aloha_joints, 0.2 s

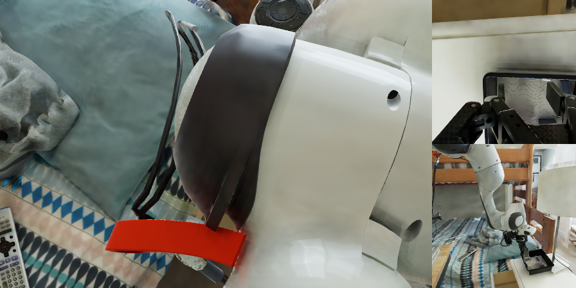R joints -7 42 10 -116 -41 163 46, 595 68 250, 14 -6 -99, 10 99 -4, 52. Camera 135 13 1123, 38 15 -91, 36 -93 0
[-0.125, 0.739, 0.182, -2.030, -0.723, 2.847, 0.799, 0.59]

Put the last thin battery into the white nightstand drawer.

[-0.172, 0.782, 0.253, -1.968, -0.659, 2.797, 0.747, 0.59]
